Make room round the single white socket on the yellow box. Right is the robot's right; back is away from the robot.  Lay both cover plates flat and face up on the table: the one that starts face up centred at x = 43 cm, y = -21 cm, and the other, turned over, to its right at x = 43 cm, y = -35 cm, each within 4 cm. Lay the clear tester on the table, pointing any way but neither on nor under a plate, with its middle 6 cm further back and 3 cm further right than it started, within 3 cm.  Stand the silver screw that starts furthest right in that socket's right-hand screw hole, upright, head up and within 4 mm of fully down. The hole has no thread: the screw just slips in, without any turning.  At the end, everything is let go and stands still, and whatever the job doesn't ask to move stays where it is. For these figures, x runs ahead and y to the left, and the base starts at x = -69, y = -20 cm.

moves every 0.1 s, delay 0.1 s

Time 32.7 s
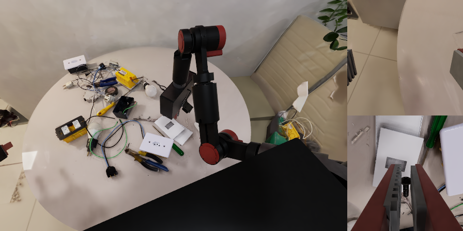C555 R500626339495600503455501411006e526603296 L347633309473566571593499536070e387630207 E478555

R501500501503449498500
R501500501503449498500
R501499501503448498500
R500499500503448498500
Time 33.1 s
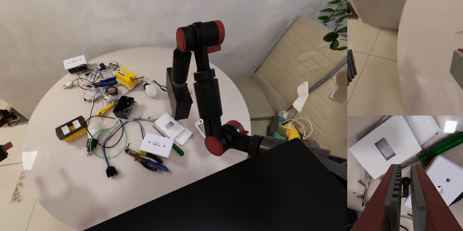C555 R500625339494600503541505409006e532605304 L347633309473566571593499536070e387630207 E478555

R500500501504449498500
R501500501504449498500
R501500500501472499500
R501500501500495499500
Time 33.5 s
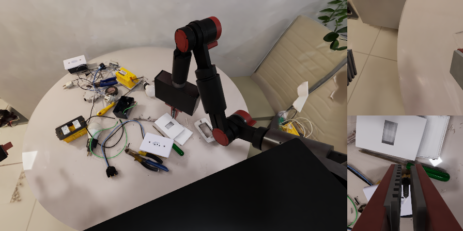C555 R500625339494600504587507451006e537606310 L347633309473566571593499536070e387630207 E478555

hold
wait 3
Re500500500
R499501499499498501500e500501499
R498503497499495502500e501502498
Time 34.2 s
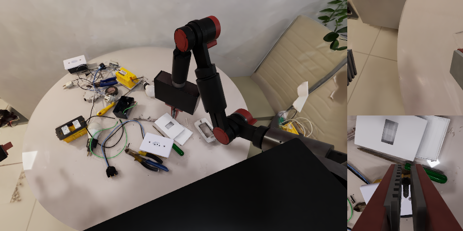C555 R500625339494600504588507454006e538606311 L347633309473566571593499536070e387630207 E478555

R497504497499493502500e501503498
R497505496497490502500e501503497
R496506494497488503500e502504496
R495508493497487504500e503506495
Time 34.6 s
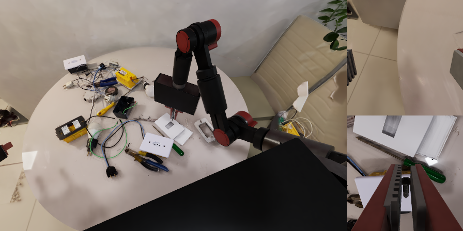C555 R499627337490600499594509467006e539607309 L347633309473566571593499536070e387630207 E478555

R495509492496485505500e503506495
R495509491496484506500e504507494
R494510491497482507500e504507493
R493510490497481508500e504507492
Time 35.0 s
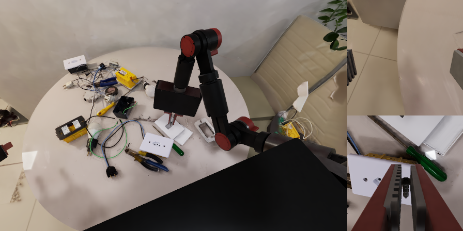C555 R496631333484598491598515488006e540610307 L347633309473566571593499536070e387630207 E478555

R493510489496481509500e504508492
R493510488497480510500e505508491
R493509488498479512500e505509491
R493509488498479513500e505508490
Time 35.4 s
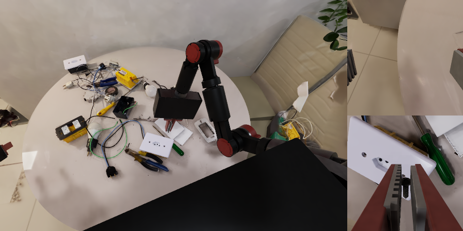C555 R493635329474594480594530518006e542613303 L347633309473566571593499536070e387630207 E478555

R492509487499480514500e506509489
R492507487500480515500e506509489
R493507487500480517500e506508489
R493506488501481517500e506508489
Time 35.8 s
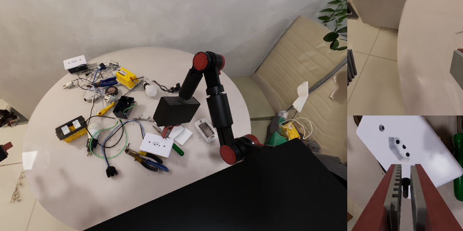C555 R490638323461587469574549545006e544617299 L347633309473566571593499536070e387630207 E478555

R493505489502482518500e507508489
R494504490503483519500e507508488
R495503491504484520500e507508487
R495502491505485520500e507508487
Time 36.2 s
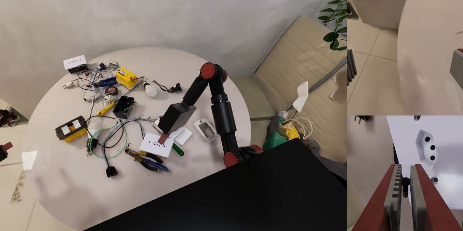C555 R487640318448575459541564565006e547621294 L347633309473566571593499536070e387630207 E478555

R496501492506487520500e507507487
R497501494507489520500e507507486
R497501495508491520500e507507486
R498500497509492520500e508506487
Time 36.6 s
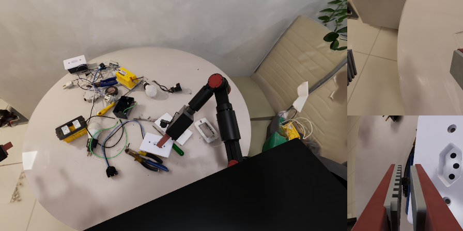C555 R485641315433559455503563578006e551624287 L347633309473566571593499536070e387630207 E478555

R500499498509493519500e507505488
R501499499509494518500e507505488
R501500500510496517500e507505488
R502500501510498517500e507505487
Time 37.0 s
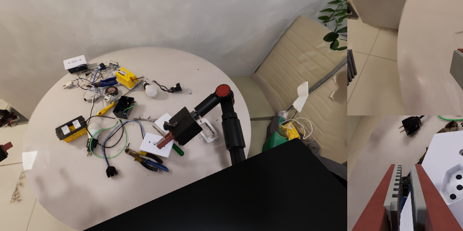C555 R485641315424547456481550585006e553626283 L347633309473566571593499536070e387630207 E478555

R503499502510498516500e506504488
R504499503510499514500e506503490
R504499503510500513500e506503490
R504499503510500512500e505503490
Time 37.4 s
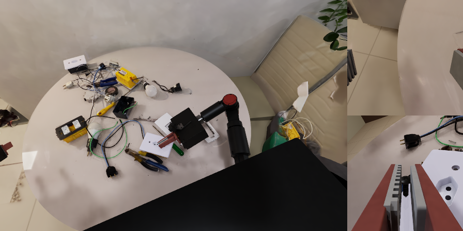C555 R486640316415534460469529591006e556628278 L347633309473566571593499536070e387630207 E478555

R505500503509501511500e505502491
R505500504508502509500e505502491
R504500504507502508500e504502493
R504500503507502507500e504501494
